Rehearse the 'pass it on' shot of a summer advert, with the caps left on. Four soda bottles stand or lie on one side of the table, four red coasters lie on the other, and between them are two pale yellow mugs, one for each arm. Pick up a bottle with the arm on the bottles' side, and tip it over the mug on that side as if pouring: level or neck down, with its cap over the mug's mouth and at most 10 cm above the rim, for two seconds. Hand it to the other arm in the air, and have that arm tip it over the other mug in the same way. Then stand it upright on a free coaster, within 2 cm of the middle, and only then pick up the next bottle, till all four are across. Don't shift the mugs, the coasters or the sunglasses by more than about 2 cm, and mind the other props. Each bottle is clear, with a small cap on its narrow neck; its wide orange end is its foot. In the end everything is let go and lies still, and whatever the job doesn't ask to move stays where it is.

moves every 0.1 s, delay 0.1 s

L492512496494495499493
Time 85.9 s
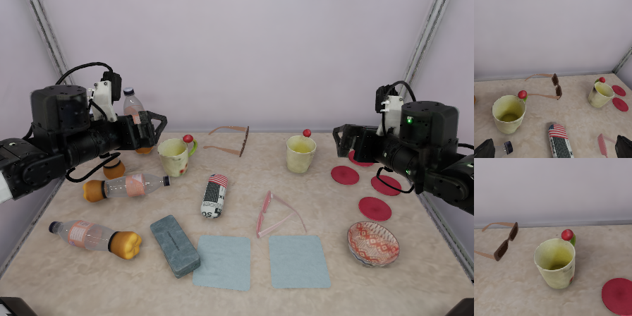C541 R567595382480531593597516516095 L454587383542527587590474465095

L484523492488489498493
L471534484480480496495
L461539476475473493500
L455539470472468491500
L451538467470465490500
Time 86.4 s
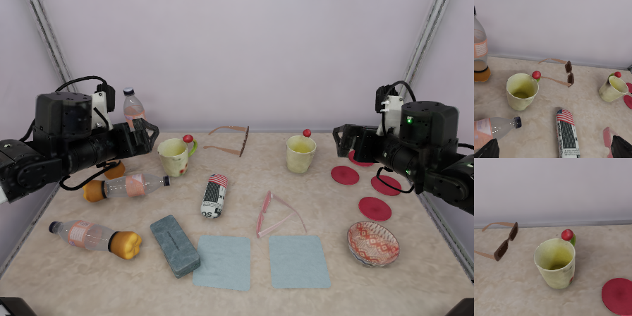C541 R567595382480531593597516516095 L448595379529541587593466485088

L450540468468462490500
L451540469468461491500
L456542468467462491500
L459546467465463491500
L460545467465462491500
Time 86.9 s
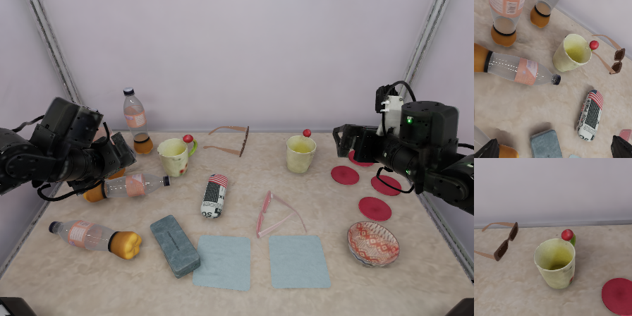C541 R567595382480531593597516516095 L434609369503570572585460535088

L462541467466462490500
L467541467467463490500
L470542468467464490500
L474543472469465491500
L478543477470466492500
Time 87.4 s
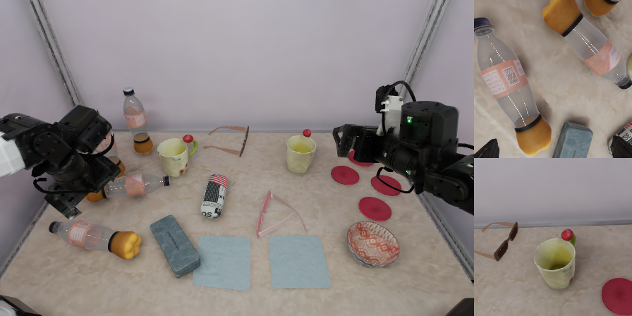C541 R567595382480531593597516516095 L420627360486594532551479583088

L485541484476473494500
L490539489481478495500
L493530490487487497500
L494525489491493499500
L495515490494496500500
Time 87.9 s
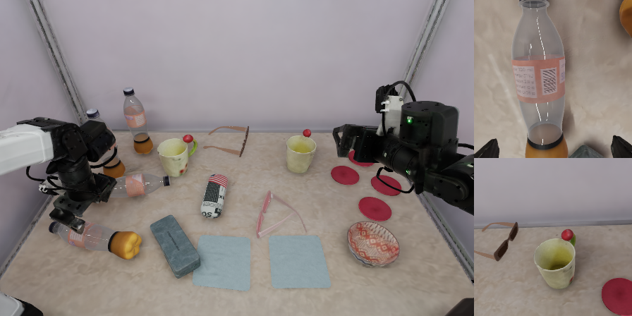C541 R567595382480531593597516516095 L415641358485599508529496596088

L496509491496498500500
L497505493497498500500
L496505492496498501500
L496504492496498501500
L496504491496498501500
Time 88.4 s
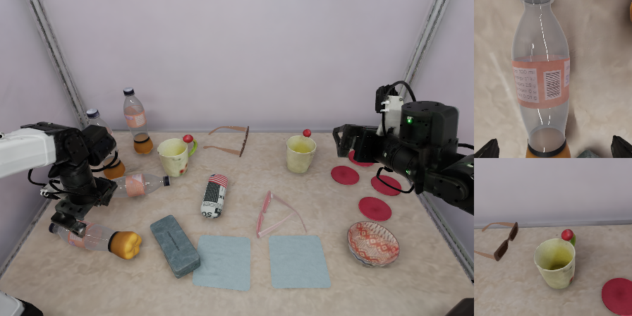C541 R567595382480531593597516516095 L415642358485599508528496596088

L496504491496498501500
L497503492496498501500
L498501494497499500500
L499501496
L499500497
hold
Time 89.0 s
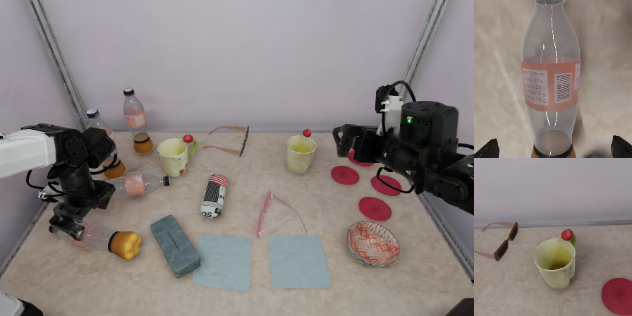C541 R567595382480531593597516516095 L415643357485599505527499596088

hold
hold
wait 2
L501509505502500500500
L502517510504500499500
L501533511505501499500
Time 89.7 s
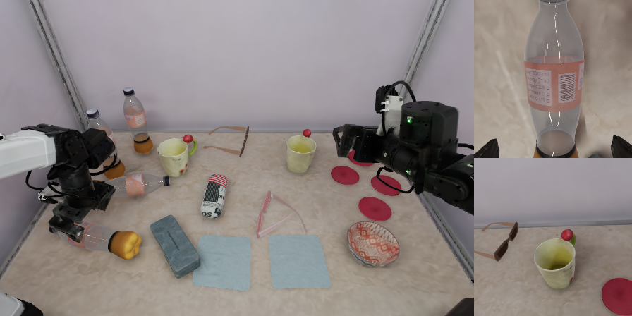C541 R567595382480531593597516516095 L414644356485599504526500596088

L500544514506501498500
L499545512505501499500
L499540512504502499500
L501527512504502499500
L501517511504502499500
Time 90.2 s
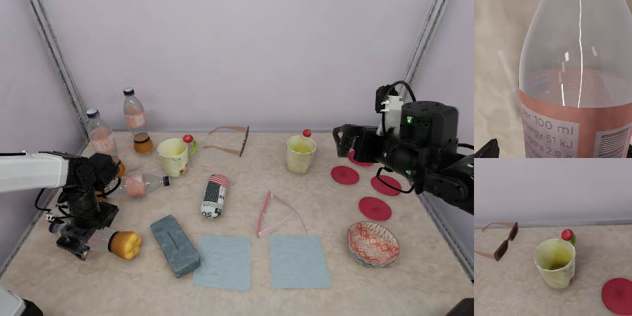C541 R567595382480531593597516516095 L413660354484599501525503597088

R499500500 L502508510504502499460
R498501499499499501500 L502503508503502499460
R487503501496494504500 L502501507503502500460
R477505503492490508500 L501500505503501500473
R456506509486481515500 L501500504502501500474
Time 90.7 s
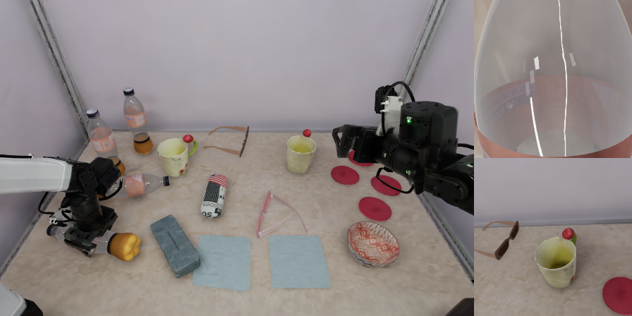C541 R565597382476533591597518518095 L413663355485599502525502597060

R440501513482475521500 L500500502501501500474
R429493518479469526500 L500486501
R424491518478467529500 L500472501501503500490
R423488518478465530500 L504454506505506497490
R423486516479463531500 L508438514511509493490
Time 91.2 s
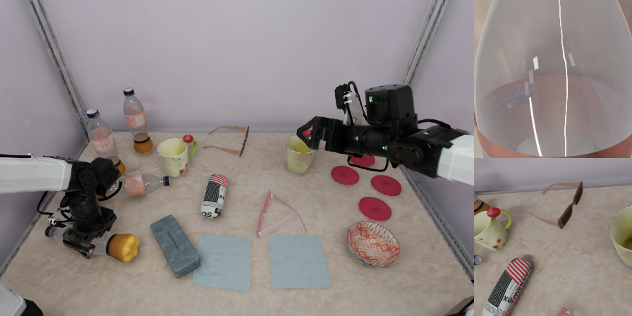C541 R541602390441545567579548538095 L412660353484599500526504596060

R425484514479463531500 L524426534526516484490
R428481513480463532500 L537423546537522477490
R431480512481463531500 L551424553542527472490
R434479511481463531500 L561424561544530469490
R443480511484468527500 L567428567544532467490
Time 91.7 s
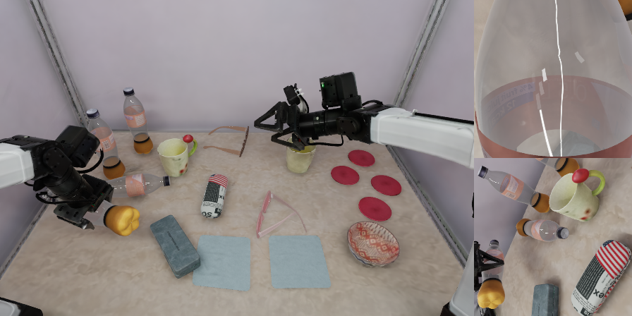C541 R516606399411536528545579543095 L421639362507596529539471587060

R451482509487472524500 L571428570543534465490
R465482504492479518500 L573429569543535464490
R476481502497485513500 L574430567543536463490
R485479497500490508500 L573436565540536463490
R491479495503493506500 L570439562539536462490
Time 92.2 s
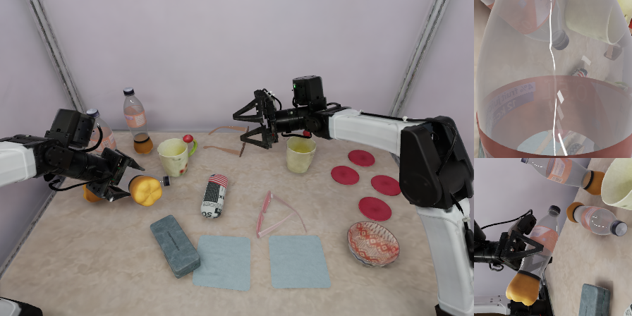C541 R501608406402517500517592534095 L445628382557568545541428556060

R494481495504495504500 L563447556534531467490
R496486495503496503500 L557453550531528470490
R496487496503497503500 L543457538526520478490
R496487496503497503500 L533460528522515483490
R496487496503497503500 L522460516519510488490
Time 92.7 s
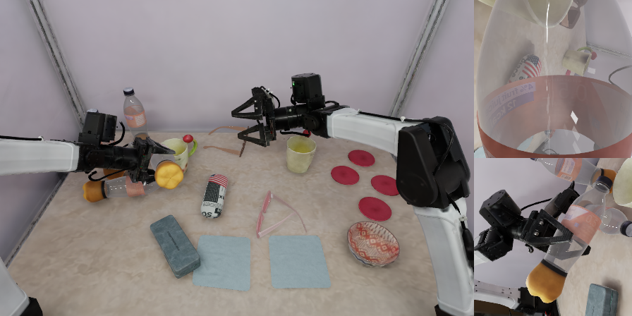C541 R501606406401516499515592535095 L459631397581545538530413539060

R496488496503497503500 L517459511517508491490
R496488497503497503500 L514460508516507493490
R497490498503498502500 L513461508515506494490
R498494499 L513463507515506494490
L512464507514506494490
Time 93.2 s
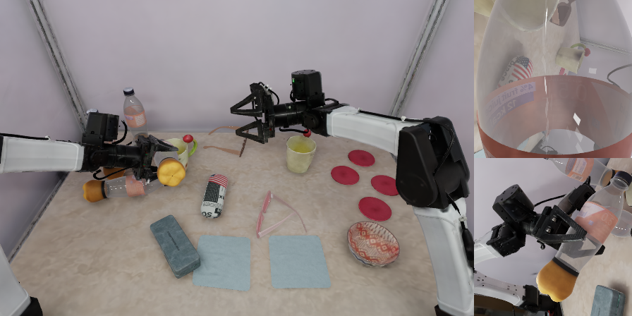C541 R500602405401513497511592538095 L460630399583541537528411536060

R500503501 L512464507514506494490
R500503501 L511467507513505494490
R500503501 L509475504511504496490
R500503501 L506485501507502497490
R500503501 L504491500505501499490
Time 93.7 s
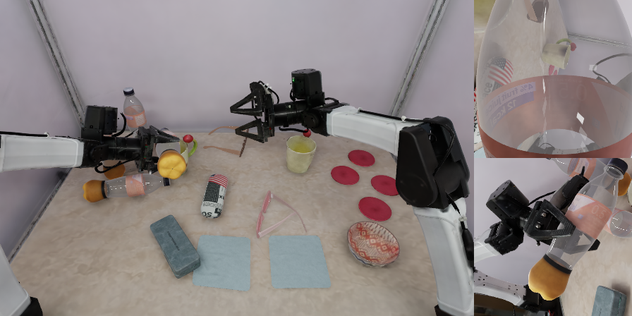C541 R500602405401513497511592538095 L463623401587534536525407527060

R500503501 L501494501
R500502501 L499497501
L499498500
hold
hold
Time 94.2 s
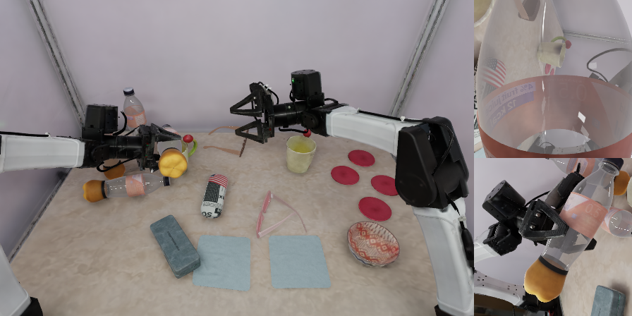C541 R500603405401513497511592538095 L464621401588531536524406523060

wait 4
L499502500
L499503500
L499504501
L499504500
L499504500
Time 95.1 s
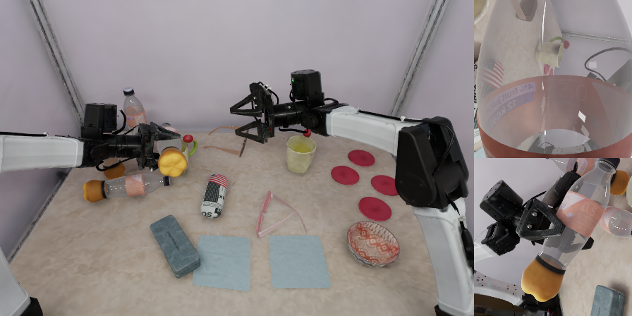C541 R500603405401514496511592538095 L464620401588531537524406522060

L499504500
L499503500
L499503499
L500503499
L507496500504503499490
L514490501510506498490
L530479498521511495490
L543471496531517493490
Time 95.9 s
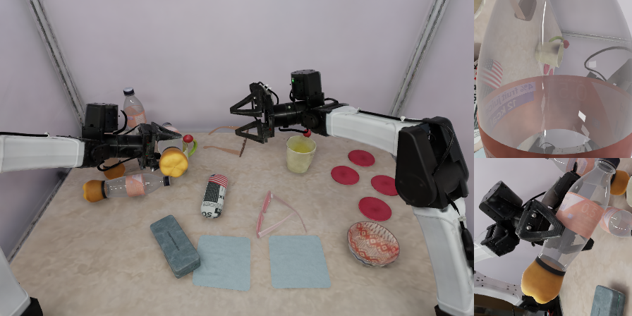C541 R500603405401514497511592538095 L466618401588529537524405518060

L555468493539521491490
L561471491542524490490
L561475493540523489490
L560474496539521488490
L555478500530514490490
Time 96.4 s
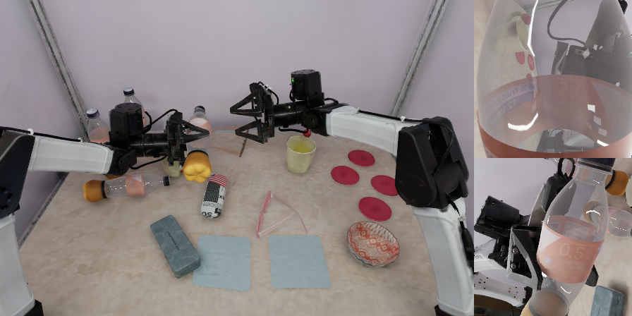C541 R500603405401514497511592538095 L486612397597510522515403481060

L550484503522508493490
L546491502513503497490
L543496503506500499490
L533497502504500499490
L524497501503501499490
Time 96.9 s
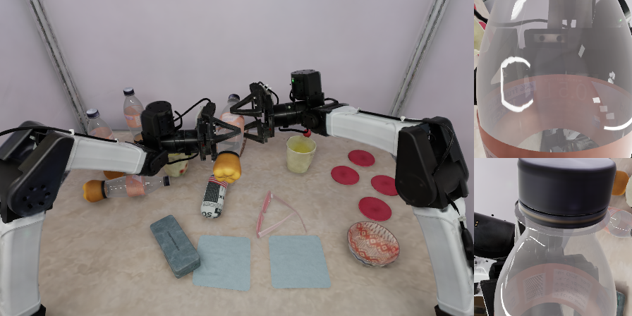C541 R500603405401514497511592538095 L508606393600500509504408462060

L512501504
L505503508
L503505509
L503505509
L503505509
L503505510
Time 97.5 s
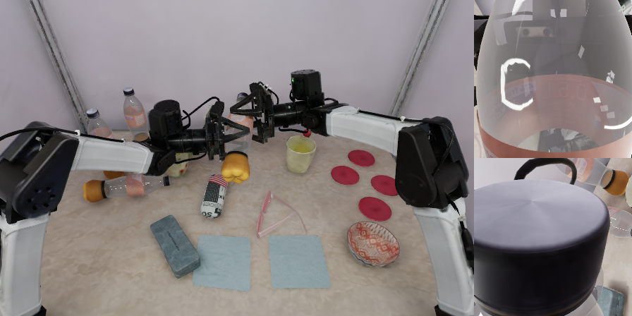C541 R500603405401514497511592538095 L510606392600500508503408461060

L502505509
L501503506
L500500503
L499497501
L499497501
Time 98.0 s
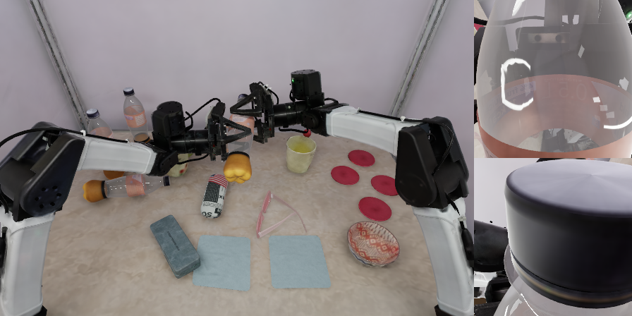C541 R500603405401514497511592538095 L511607394600500509504408461060

L499498500
hold
hold
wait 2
R500500500500500500460
R500500500500500500460
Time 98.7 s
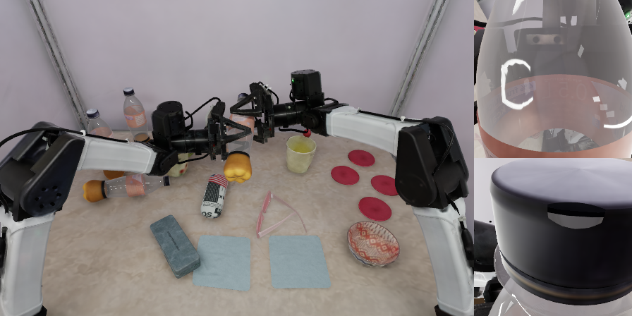C541 R500603405401514497511592538088 L511607394600500509504408461060

R500500500500500500460
R500499498500499500472
R500499499500499500473
R500499499500499500473
R500495498501499501490 L500504499498501501536
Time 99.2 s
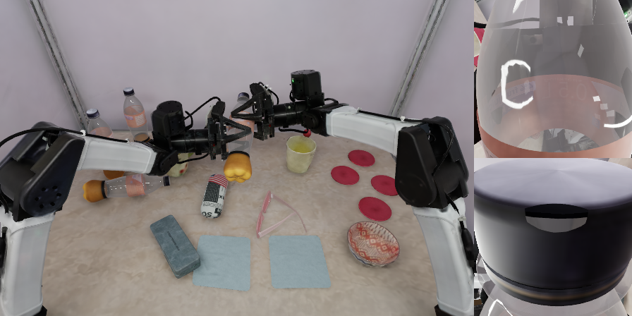C541 R500603405401514497512592538061 L511607394600500509503408460060

R500492498502499502490 L500508499497502502536
R509488496499500501490 L489508497497503502531
R518484494497502500490 L478509496496504502500
R533492497489507496490 L455506495497504502500
R546500499481511492490 L433501498498503501500
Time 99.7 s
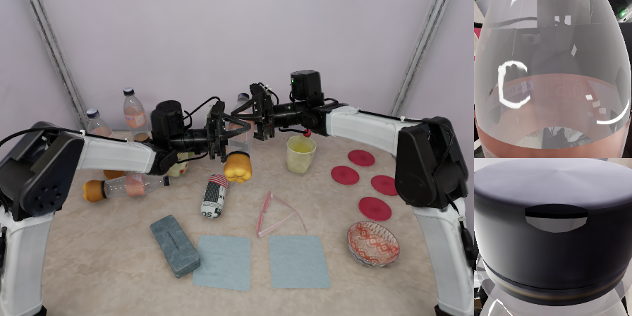C541 R501605404401516497514593535061 L508608394600500507503408461094

R562505506473516490490 L435493499500501500500
R571509512468520488490 L449488499502501499500
R573518514465521489490 L476494493
R571528514462521489490 L492504490498503500500
R563529512466519492490 L498511490496504501500
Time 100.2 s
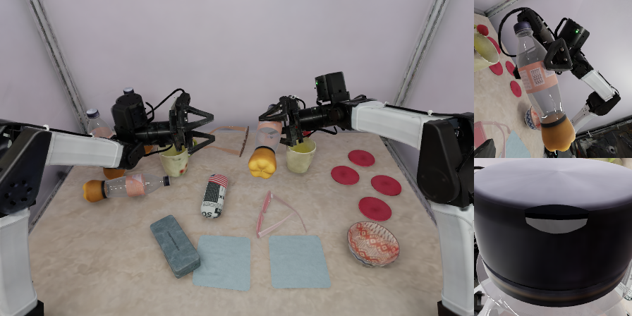C541 R521612410405529509529596502061 L489603398599498512504410457094

R556527512471516494490 L499512491495503501500
R540518508480511497490 L499510492495503501500
R527513505486507499490 L499511492495502501500
R513507502491504500490 L499509494495502502500
R506501500494502501490 L499505496497501501500
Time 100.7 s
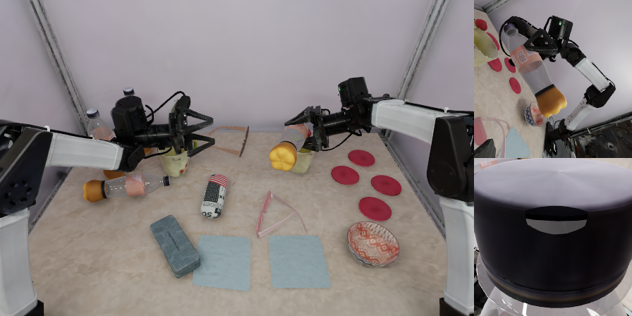C541 R538621415409539516534590473061 L488605397599499510503409458094

R504496500496501502490 L500500498
R504495500497501502490
R504495501497501502490
R504494501497501502490
R504495501498501502490
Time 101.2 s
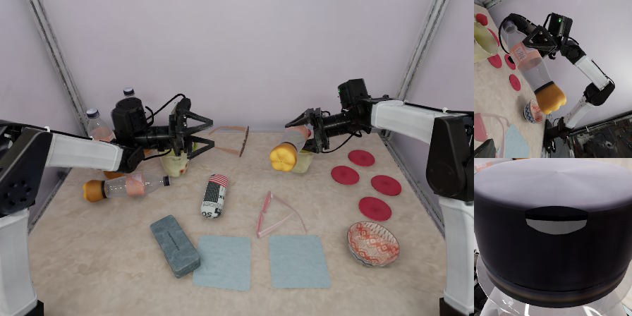C541 R539622415409540515534589471061 L488605396600499509503409459094

R503496500
R502497499
R500497498
R499497497
R499497497
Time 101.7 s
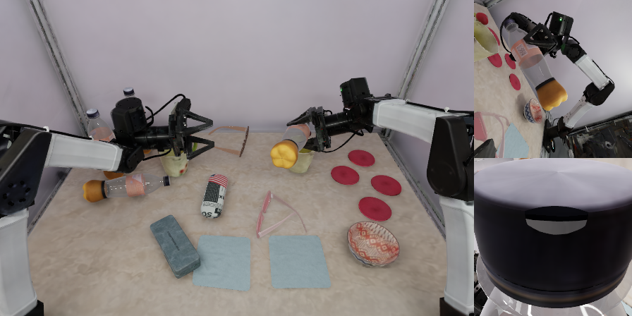C541 R540621416410539516533589469061 L488606396600499509503408460094

R499498498
R499498498
R500499499
R500499499
hold
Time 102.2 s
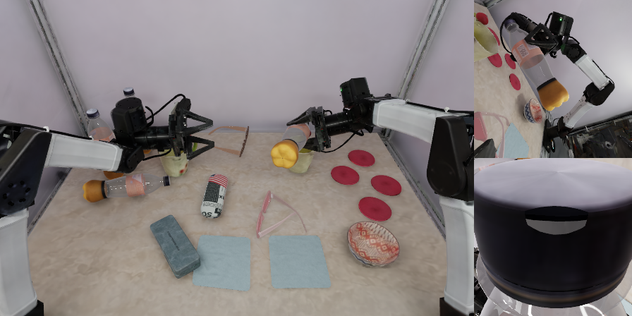C541 R540621416409538515532589469061 L488606396600499509503408460094

hold
hold
hold
R508495501507502497490 L492504503504496502500
R516489504514504494490 L484508506507492504500
R535478513526508488490 L463513508515485508500
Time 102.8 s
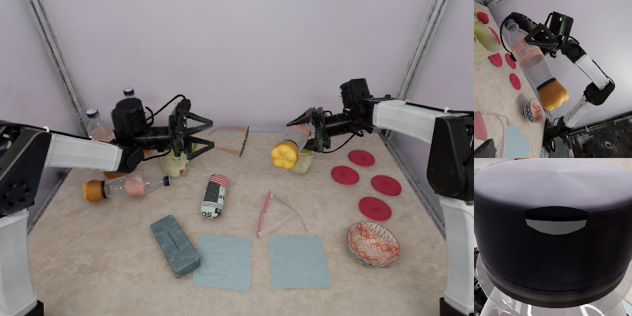C541 R540622415409539515533589469061 L488607395600500509504408460094

R550463524538512483490 L446513511522478511500
R564453532546515478490 L428514515529472515500
R571452535550517474490 L421513516533469518500
R572458535550517471490 L420511515536470520500
R571464535549517469490 L419510515537471521500
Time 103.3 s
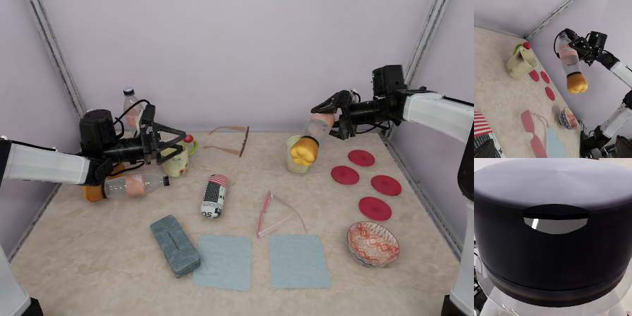C541 R559610421420541543546589500061 L466612396593508537529421445094

R571468537549517467490 L418510515536473522500
R572468539549517465490 L417510514535474523500
R573478542548517463490 L416511513533476523500
R573486545547516462490 L416511513531478524500
R571492544547516461490 L416509512530479525500
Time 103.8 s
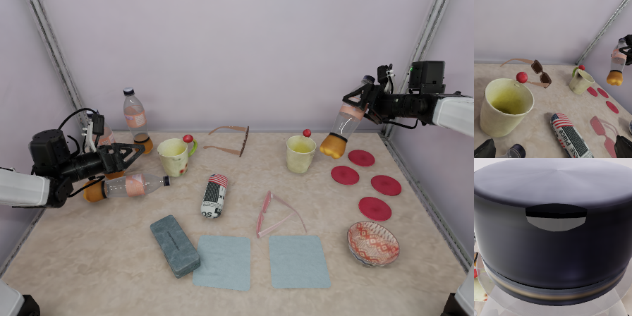C541 R584605432442536573574561529061 L434619399572511568564452440094

R569495544546517460490 L418508511529481525500
R560508541542516461490 L421510511526480525500
R552519537537516464490 L423512511523480525500
R537527527529514470490 L446509513518483521500
R526527519522512476490 L465506516514486517500
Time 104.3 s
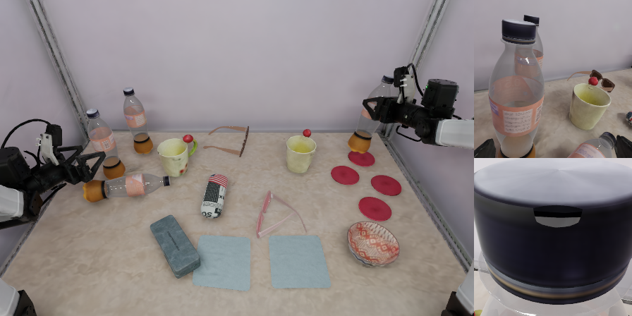C541 R605614443462518591593510536061 L400624403547506588588490454094

R517523512514509484490 L487504518509492511500
R512519510508507491490 L497502519505496507500
R509514510503506496490 L501499516504498504500
R508513510500506499490 L501497513504499503500
R508510509500506499490 L498500509502499503500
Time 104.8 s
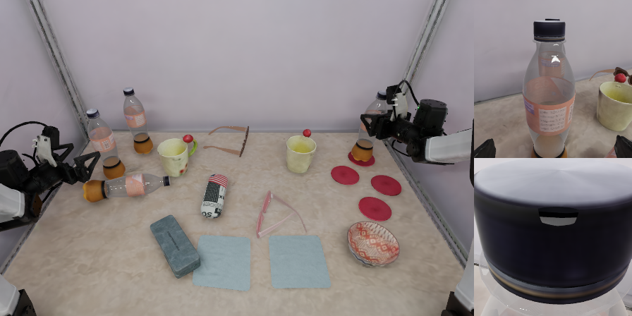C541 R606623444465517592593501536061 L398625406542504591591498458094

R508506508501506499490 L497501508502499502500
R509504508501506499490 L498501508502499502500
R509503508501506499490 L498501508
R509503508501506499490 L498500506
R509503508501506499490 L499499504
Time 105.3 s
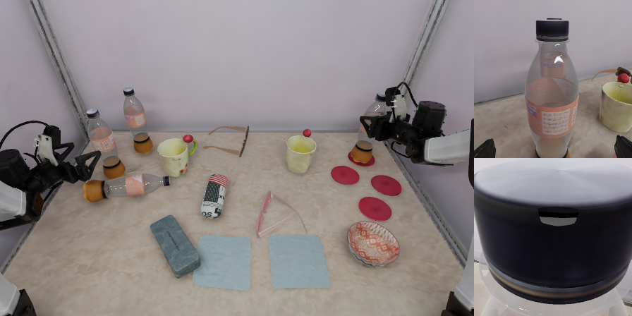C541 R606624445465517592593501536061 L398626408541504591591499459094

R508501508502506499490 L500498502
R507499507502505499490
R506499506502505499490
R504499505501503498490
R503499503
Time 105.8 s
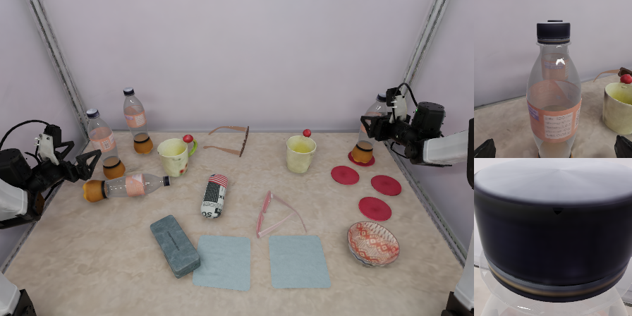C541 R608625446468516593595501532061 L398625409541503591591501459094

R501500502
hold
R498500500
R497499499
R497500499
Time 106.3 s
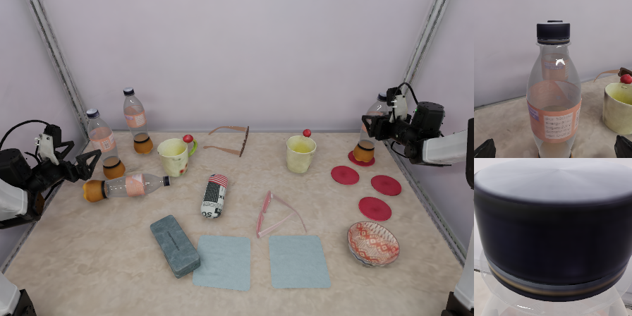C541 R609625447470516594595499530061 L398625409541503591591501459094

R497499499
R498499499
R498499499
hold
hold
R498500499500499501535 L501503507498499500500
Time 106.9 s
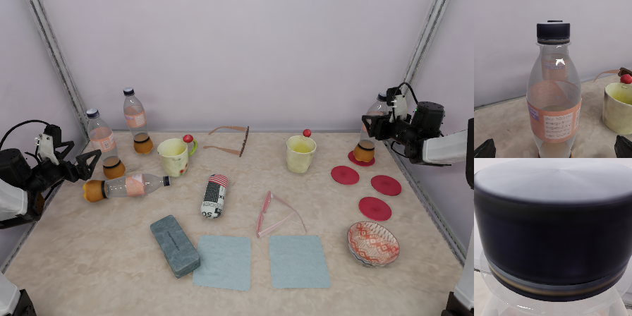C541 R609625447471517594595499530061 L398625409541503591591501459094

R499500499500500501535 L503506515497498499500
R499506498498500501530 L509507529497498499500
R499512498496500501500 L514508539497498499500
R499504488496498502500 L515507539497498499500
R499497478496496502500 L513506535497499499500
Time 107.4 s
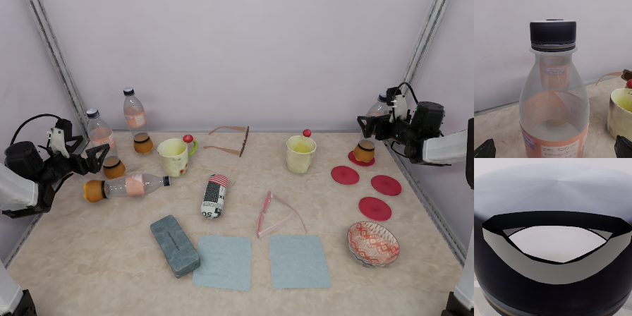C541 R609625447471517594595499530094 L402626418542503591591501458094

R497495459491493508500 L507504524497498499500
R496492442486490514500 L503504516497499499500
R480486431481487520500 L501504508497499499460
R463485426477483525500 L500504503498499499460
R440491429474480527500 L500501501499499499460
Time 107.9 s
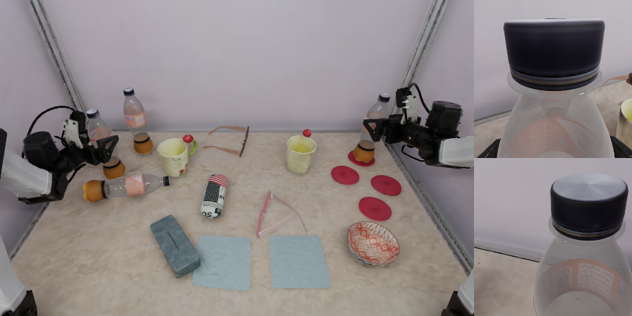C541 R607619433461522590592510538094 L405626426542503591591501458071

R429498434472479527500 L500499499500500500471
R419505441470478526500 L499501499499500500472
R415510445469477525500 L499502499498500499472
R416507453470477524500 L500488499
R417503459471478522500 L501474499498500497490
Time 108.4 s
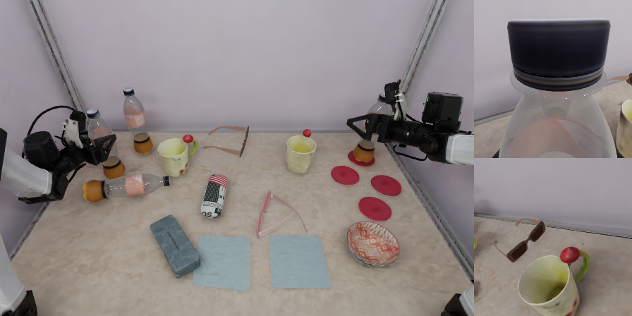C541 R581610414434525571574540554094 L405626426541503591591501458062

R416505464470477521500 L506454497494503489490
R415503468471477520500 L511434494491506482490
R415499474473476520500 L525422493485508472490
R416502476473475519500 L538418491481511466490
R418503478474475517500 L552438486474513463490
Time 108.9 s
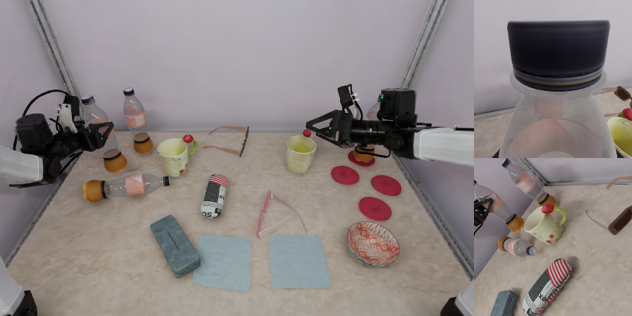C541 R547608403412523541545568558094 L407614427544508590589482458062

R419501479475476516500 L558462483467515463490
R421498480476476515500 L559491480460516464490
R422498481477477514500 L558505480456516466490
R431498482480479512500 L557511477455516468490
R439498484483481510500 L557514476455516470490
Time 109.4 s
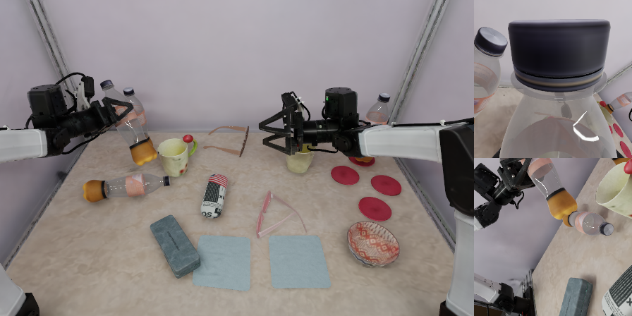C541 R514608398401512508515586548094 L428605423562520576566434463062

R458498487488486507500 L556518475455517471490
R472498491492490505500 L554522474454518473490
R487502494494495502500 L553521473455518475490
R494505496495497501500 L552516473457519476490
R498508497495498500500 L547512475463517479490
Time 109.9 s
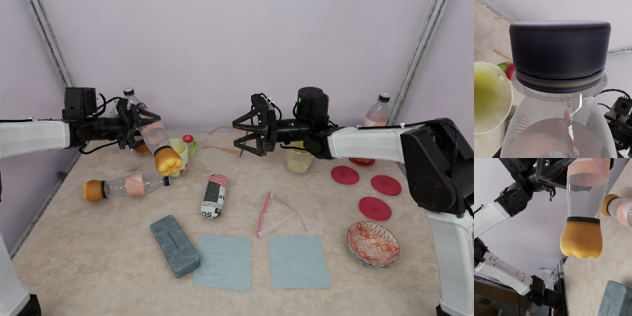C541 R500605395400504494501590543094 L451617417582533546537407502062

R498510497495498499500 L542509477467516481490
R498511497495498499500 L530503482477513486490
R498512497494498499500 L521497487485510489490
R498511497495498499500 L512489490493507492490
R498510497496498499500 L507485492497506493490
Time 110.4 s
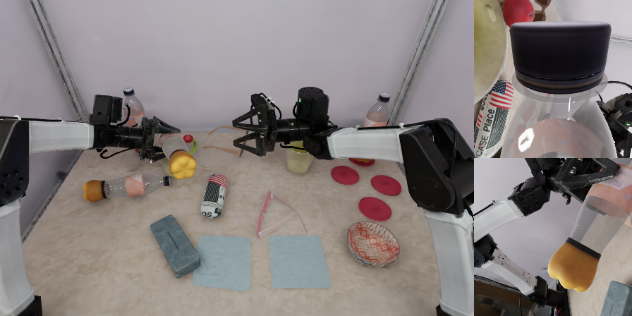C541 R500605395400503493500591541094 L461625413590533529527407524062

R499506497 L505483492499505494490
R500503498 L505484493499505494490
R500502499 L505484493500505495490
L505484493500505495490
R500502500 L504485494500505495490
